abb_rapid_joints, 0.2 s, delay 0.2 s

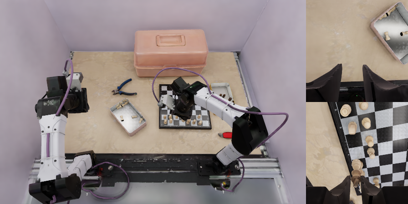R joints 36 90 68 -59 -6 -42, 231 -144 101, 4 17 -98, 98 -21 0, 16. L joints 10 56 67 -64 8 5, 223 319 228, 59 -5 -81, 0 -100 6, 34. Camera -162 13 956, 49 0 -87, -1 -100 0
T_ROB_R: MoveAbsJ [35.7,90.3,67.9,-59.2,-6.1,-42.2], vmax, fine, tool0;
T_ROB_R: g_MoveTo 15.6;
T_ROB_L: MoveAbsJ [9.9,56.4,66.8,-64.1,8.5,5.5], vmax, fine, tool0;
T_ROB_L: g_MoveTo 34.2;

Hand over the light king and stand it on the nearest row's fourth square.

T_ROB_R: MoveAbsJ [35.6,92.8,64.4,-53.9,-5.9,-43.9], vmax, fine, tool0;
T_ROB_R: g_MoveTo 1.0;
T_ROB_L: MoveAbsJ [10.3,58.3,66.9,-62.4,6.1,8.4], vmax, fine, tool0;
T_ROB_L: g_MoveTo 33.3;
